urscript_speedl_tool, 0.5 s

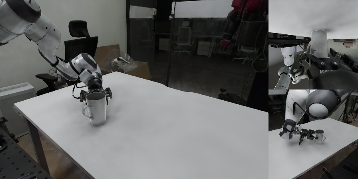R -164 354 630, 26 25 -93, 96 -1 27, 88. Camera 432, 0 40 92, 100 -1 0

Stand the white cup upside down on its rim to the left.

speedl(in_tool([0.011, 0.000, 0.028, 0.01, 0.00, 0.00]), a=5)
rq_move(0)
